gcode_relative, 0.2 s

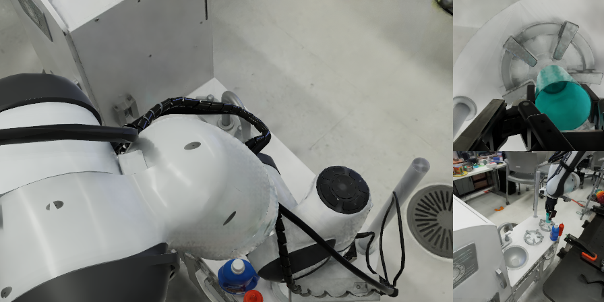R 611 -144 88, 0 0 -100, -82 57 0, 47. Camera 323 -274 1052, 29 37 -88, 79 -61 0

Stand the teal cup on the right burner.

G91 G1 X2.6 Y1.4 Z-8.3 A0.0 B0.0 C0.0 S7.1
